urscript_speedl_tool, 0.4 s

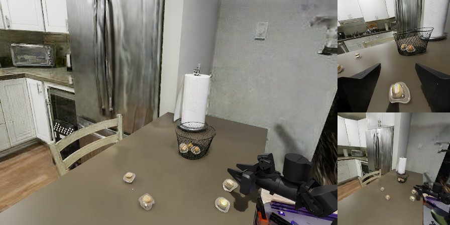R 256 416 596, -71 12 69, 70 17 69, 63. Camera 496, 2 35 94, 100 -6 0

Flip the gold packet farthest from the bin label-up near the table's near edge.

speedl(in_tool([0.021, -0.120, 0.109, 0.37, -0.14, -0.17]), a=5)
rq_move(65)
